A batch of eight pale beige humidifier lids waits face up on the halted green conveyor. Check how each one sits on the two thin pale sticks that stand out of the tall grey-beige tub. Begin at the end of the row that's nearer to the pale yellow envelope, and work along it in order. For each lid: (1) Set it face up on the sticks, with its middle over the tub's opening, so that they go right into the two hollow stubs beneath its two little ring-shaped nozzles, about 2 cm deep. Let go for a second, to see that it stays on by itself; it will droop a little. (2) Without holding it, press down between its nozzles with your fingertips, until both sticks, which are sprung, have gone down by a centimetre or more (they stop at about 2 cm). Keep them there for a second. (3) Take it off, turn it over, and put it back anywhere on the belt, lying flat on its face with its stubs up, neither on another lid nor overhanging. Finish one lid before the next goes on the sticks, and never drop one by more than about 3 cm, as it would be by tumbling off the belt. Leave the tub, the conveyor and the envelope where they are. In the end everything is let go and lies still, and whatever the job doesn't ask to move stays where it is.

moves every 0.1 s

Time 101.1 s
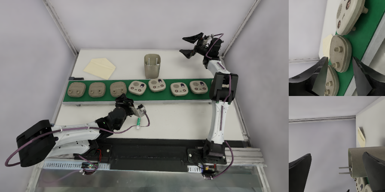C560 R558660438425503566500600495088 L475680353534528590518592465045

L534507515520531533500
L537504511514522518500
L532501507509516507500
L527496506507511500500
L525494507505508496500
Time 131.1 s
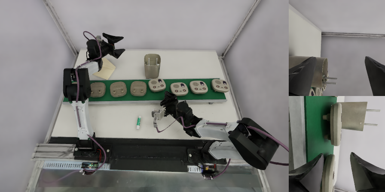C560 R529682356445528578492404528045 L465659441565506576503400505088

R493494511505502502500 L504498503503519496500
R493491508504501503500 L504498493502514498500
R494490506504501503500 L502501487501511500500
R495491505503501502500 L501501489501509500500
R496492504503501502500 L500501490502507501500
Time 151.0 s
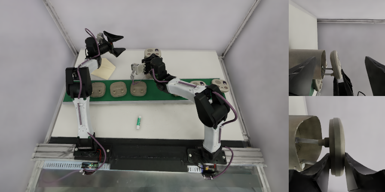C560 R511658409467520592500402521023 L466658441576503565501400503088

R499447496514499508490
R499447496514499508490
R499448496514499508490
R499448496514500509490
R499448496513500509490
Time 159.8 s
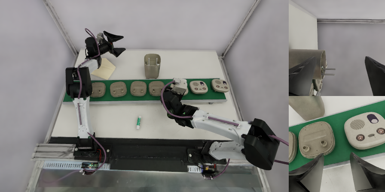C560 R534673355510533594599509487044 L466658441576503565501400503088

R535506483497464418500
R532507483498463418500
R530509484500464418500
R527510485502464418500
R525512486503465419500
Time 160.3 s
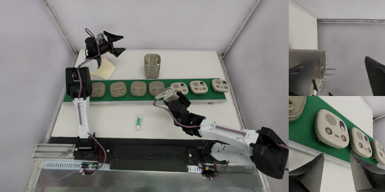C560 R549676349504529596567428519044 L466658441576503565501400503088

R524513488505466420500
R510514497505471435500
R495514505505476450500
R483510511505482469500
R480507512504487484500
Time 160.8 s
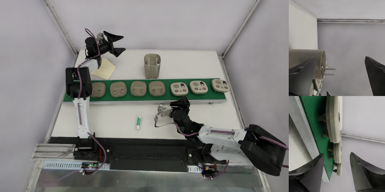C560 R553683349497527596501404527044 L466658441576503565501400503088

R482504510503491494500
R484503509503493499500
R487503507502494501500
R489501505501495502500
R491497503501495503500
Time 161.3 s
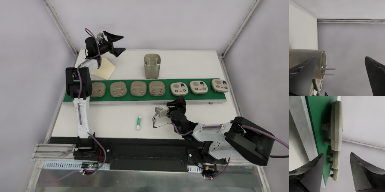C560 R550684351496525597495403525044 L466658441576503565501400503088

R492497502501495503500
R493499502500495502500
R494500502500495502500
R495500501500495501500
R497500500500497501500
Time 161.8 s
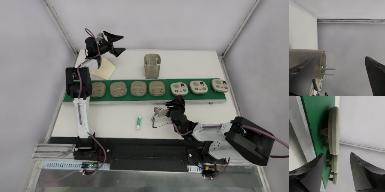C560 R548684352492524597497403524044 L466658441576503565501400503088

hold
R502502499
R503502499
R504501499
R504502499
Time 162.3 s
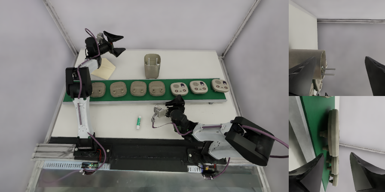C560 R547683352490524597497403524044 L466658441576503565501400503088

R503502499
R502501499
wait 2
R503502502
R504504504
R504503504
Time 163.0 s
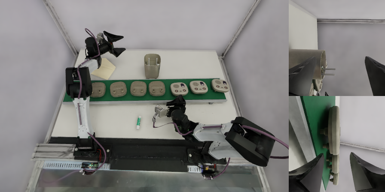C560 R549684352492524597497403524044 L466658441576503565501400503088

R502504505501499500500
R501506505
R500507504
R500507505500499500500
R500505506
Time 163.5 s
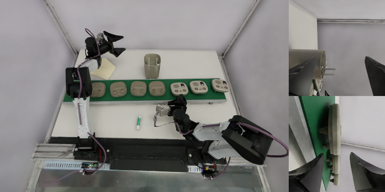C560 R550685354492523597498403523044 L466658441576503565501400503088

R500505506
R499505504
R497504502
R496504501
R497505501
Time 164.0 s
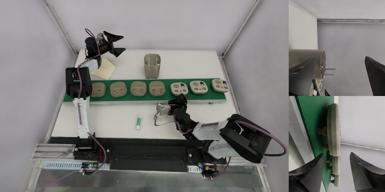C560 R551685355492522597499402522044 L466658441576503565501400503088

R497505501
R498505500
R499503503
R500501506
R501501507
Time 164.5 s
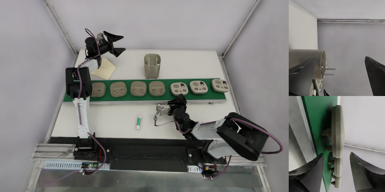C560 R551687355491524597497403524044 L466658441576503565501400503088

R501500508
R500498509
R499497509
R499496510
R498495511502499502500
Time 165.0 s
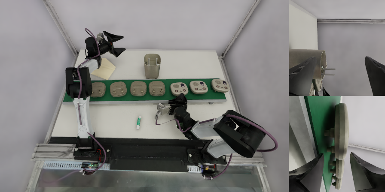C560 R553688357492525596497403525044 L466658441576503565501400503088

R497494511502499502500
R496494512502500503500
R496493513502500503500
R496492513503500503500
R497492513503500502500
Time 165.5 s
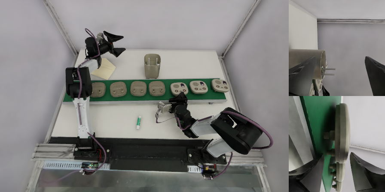C560 R553689360492525596497403525044 L466658441576503565501400503088

R497493513503499502500
R496492513502499502500
R496492513503499502500
R496492513502499502500
R496494512
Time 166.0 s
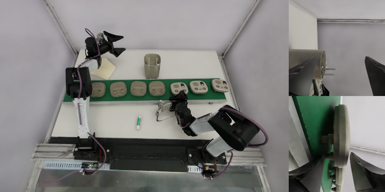C560 R554689363492525596497403525044 L466658441576503565501400503088

R496493510
R496493508
R495493506
R496493506
R496493506
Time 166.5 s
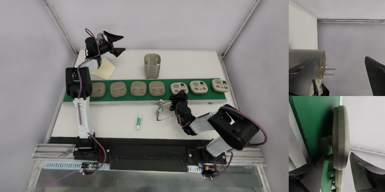C560 R554689364491525596497403525044 L466658441576503565501400503088

R496493506
R497494505
R499497502
hold
hold
hold
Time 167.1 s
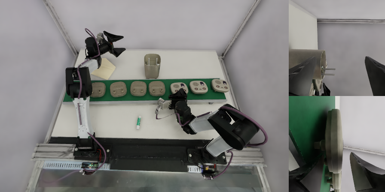C560 R553688365491523597499403523044 L466658441576503565501400503088

R500500500500500500467
R500499500500500500467
R500499500500500500476
R500498500500500500489
R500486500500500500489
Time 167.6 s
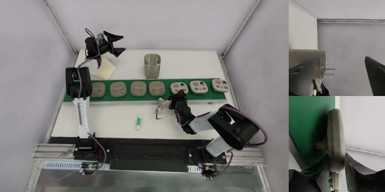C560 R553688365491523597499403523023 L466658441576503565501400503088

R500474500500500500489
R500453506
R499435513503501501490
R493423531504502501490
R488423543504502499490
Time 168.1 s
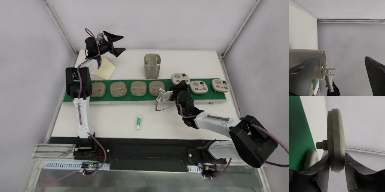C560 R551667372491518598502402519023 L466658441576503565501400503088

R479432553502502496490
R472439557502502495490
R461449558501502495490
R455453558502502495490
R447456557503503496490
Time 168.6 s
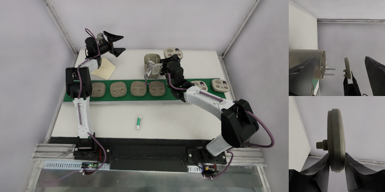C560 R538642397494513599501401513023 L466658441576503565501400503088

R442458555505504497490
R440472544504504498490
R442485534504503498490
R461508513502503497490
R477521499501503498490
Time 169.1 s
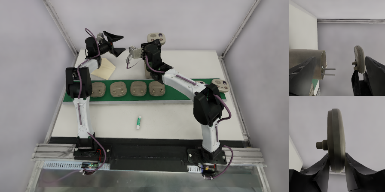C560 R516637414495510599498400510023 L466658441576503565501400503088

R490522490501504499490
R495513490503503501490
R495508491504503502490
R495509492504502502490
R495505493503502502490
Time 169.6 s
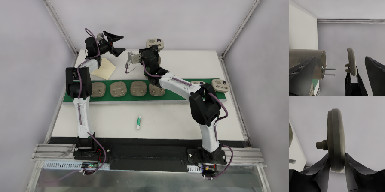C560 R514644412497511599497401511023 L466658441576503565501400503088

R495503494503501502490
R496500494503501502490
R496498494503501502490
R497498494503501502490
R496498494503501502490
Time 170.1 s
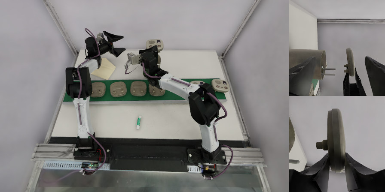C560 R514645412498510599497401510023 L466658441576503565501400503088

R497498495
R498498497
R500497499
R502498500
hold
